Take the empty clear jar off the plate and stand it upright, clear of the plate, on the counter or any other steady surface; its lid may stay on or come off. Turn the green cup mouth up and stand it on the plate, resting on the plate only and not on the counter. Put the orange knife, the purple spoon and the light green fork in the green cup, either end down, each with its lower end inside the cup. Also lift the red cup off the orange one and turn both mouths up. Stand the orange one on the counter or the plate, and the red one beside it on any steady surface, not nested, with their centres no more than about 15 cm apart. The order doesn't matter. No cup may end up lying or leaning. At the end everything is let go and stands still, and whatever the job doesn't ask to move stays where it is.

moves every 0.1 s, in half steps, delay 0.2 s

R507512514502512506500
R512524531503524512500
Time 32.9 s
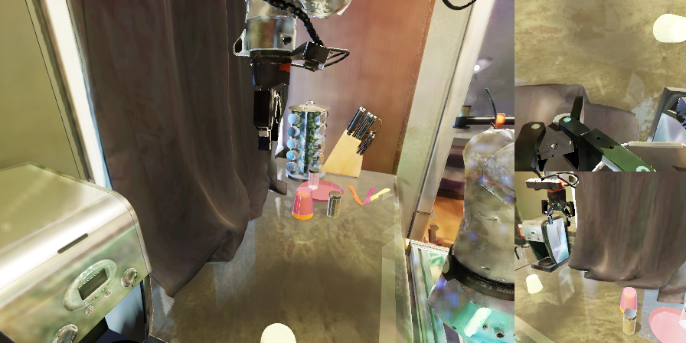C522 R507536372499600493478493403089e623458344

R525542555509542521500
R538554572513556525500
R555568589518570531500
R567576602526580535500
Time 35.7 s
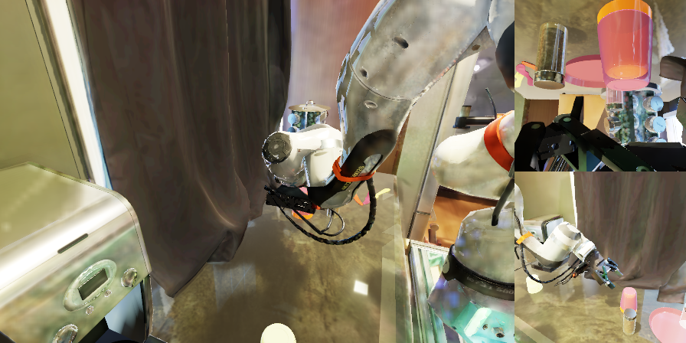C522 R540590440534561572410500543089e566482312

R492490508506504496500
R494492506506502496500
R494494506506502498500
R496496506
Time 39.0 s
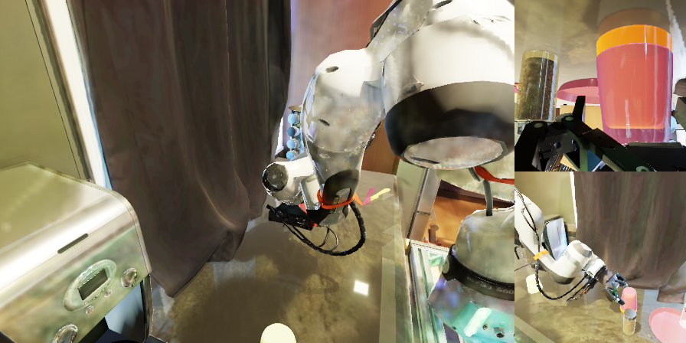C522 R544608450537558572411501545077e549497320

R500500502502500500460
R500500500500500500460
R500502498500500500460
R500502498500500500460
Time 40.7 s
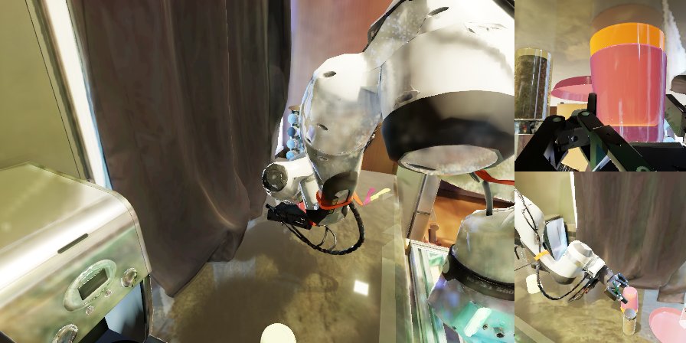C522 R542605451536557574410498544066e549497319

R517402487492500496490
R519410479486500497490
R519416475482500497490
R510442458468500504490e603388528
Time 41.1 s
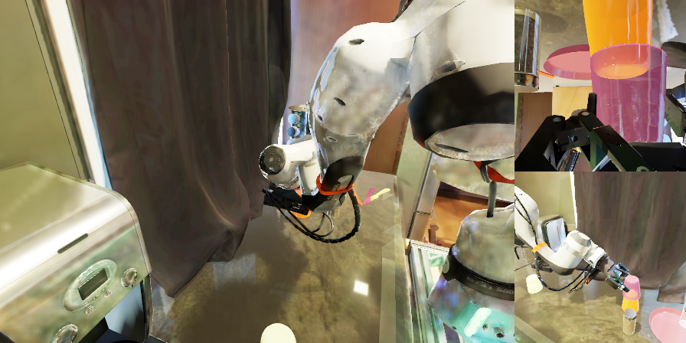C522 R540591452535555576410496544066e556491316

R501466442455498510490e617374554
R494490426441498517490
R491506413431498520490
R487520405423498524490
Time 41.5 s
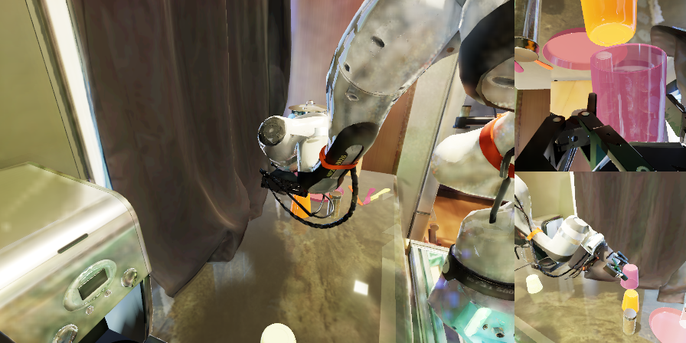C522 R536580448531564571410495543066e568479317

R483530403419496524490
R477538399415494525490
R471540396413494525490
R466536392411492525490
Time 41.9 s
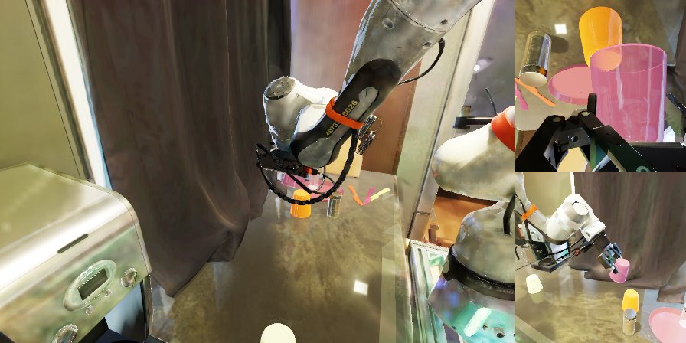C522 R531578438518585549411494544066e584466327

R462534390410490527490
R460530390410488527490
R458528392410488529490
R458534392410488529490
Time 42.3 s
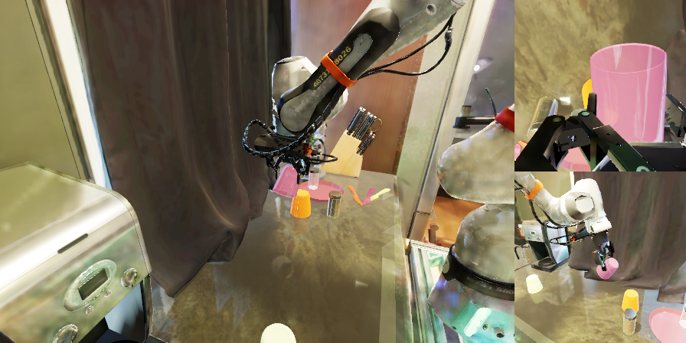C522 R523579424502599513411495545066e594460339

R456542391412488531490
R459570398416488530490
R463594404420488528490
R471614414429490524490
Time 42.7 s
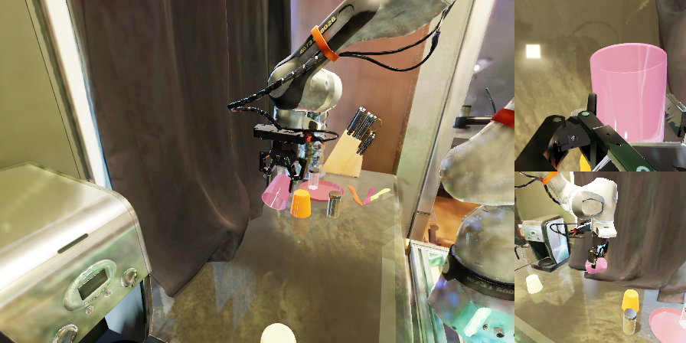C522 R515582411485596477410497544066e596459352

R474624423433490520490
R477622435443492519490
R479616447451494517490e479576673
R482604461463496512490e477572639
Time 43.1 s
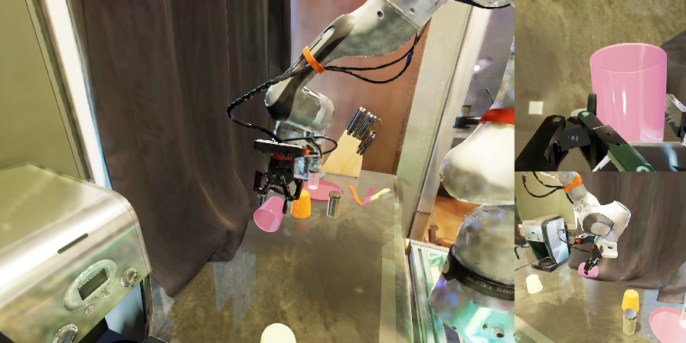C522 R510595401477584451409499542066e595463372

R488596471474496509490
R493582478482494503490
R499572478486494501490
R509564480490494499490
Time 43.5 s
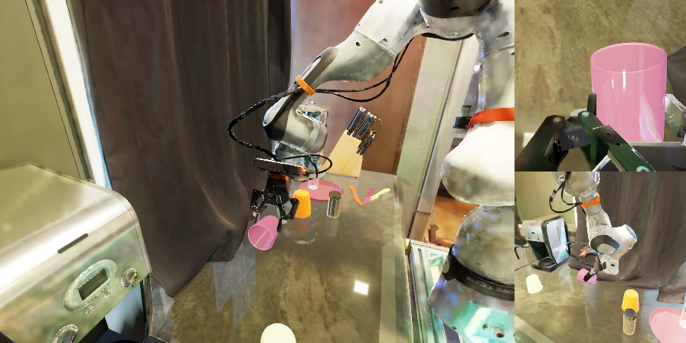C522 R506607399471576442409499542066e594471388

R517558481492492498490
R527550477492492498490
R537542474494492496490
R537538474494492496523
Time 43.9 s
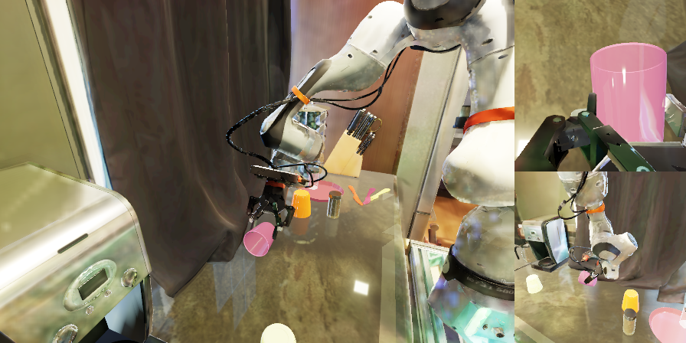C522 R504611399470575441410498543066e592474394

R537534474494492496523
R536534472494490496523
R536534472494490496516
R536534472494492496508
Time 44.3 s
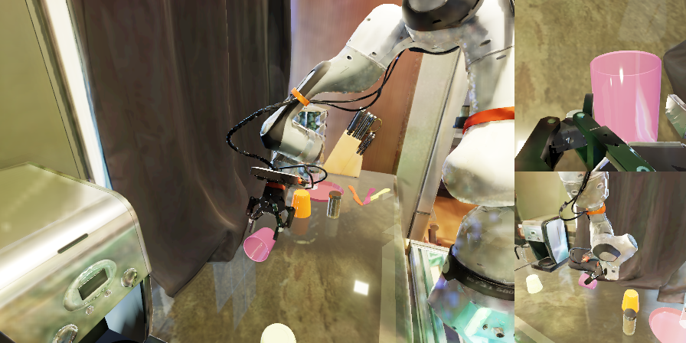C522 R504611399470574441410498543081e592475394

R536534472494492496500
R533530474494492496500
R525520481496494496500
R515510489498496498500
